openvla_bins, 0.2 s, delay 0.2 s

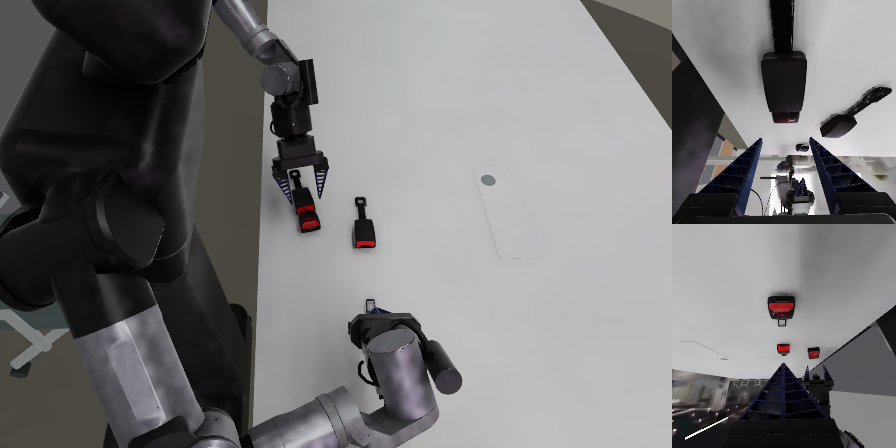R 78 168 895, -3 -8 100, -100 3 -3, 0. L -75 -64 1131, 13 92 37, 97 -20 15, 68. Camera 960, 0 -58 -81

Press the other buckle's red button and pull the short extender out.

128 128 128 128 128 128 0 128 135 134 128 128 128 169
